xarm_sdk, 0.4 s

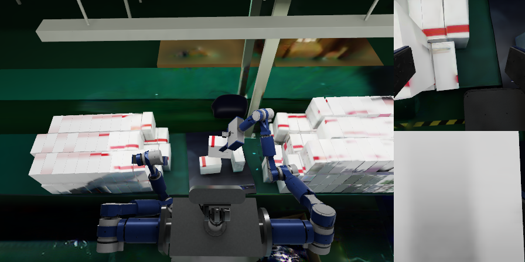R 502 -69 313, 3 46 -89, 100 -8 -1, 61. L 402 284 317, 46 -3 -89, -5 -100 0, 85. Camera -190 38 1449, 57 2 -82, 1 -100 -2
right.set_servo_cartesian([501.5, -69.3, 313.0, -179.7, -27.7, 85.1])
right.set_gripper_position(600)
left.set_servo_cartesian([402.5, 283.5, 316.6, 179.9, -27.2, -3.1])
left.set_gripper_position(845)

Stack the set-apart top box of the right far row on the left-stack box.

right.set_servo_cartesian([488.0, -15.3, 271.0, -179.9, -27.9, 96.3])
right.set_gripper_position(198)
left.set_servo_cartesian([402.6, 283.5, 316.6, 179.9, -27.2, -3.1])
left.set_gripper_position(850)
